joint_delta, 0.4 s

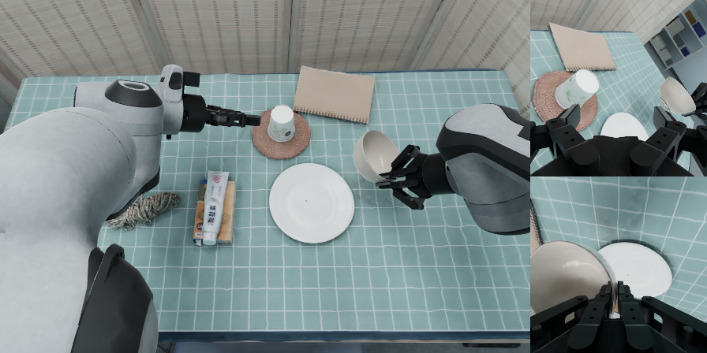R joints -47 11 40 -134 47 139 -10, 531 -220 155, 18 57 -80, -96 -8 -27, 5. L joints -27 29 30 -113 -92 113 38, 648 76 181, 27 -83 -48, -52 -55 66, 85. Camera 223 -6 860, 39 5 -92, 7 -100 -2

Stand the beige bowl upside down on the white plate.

R482513547471776339433495 L621533485502551224338499
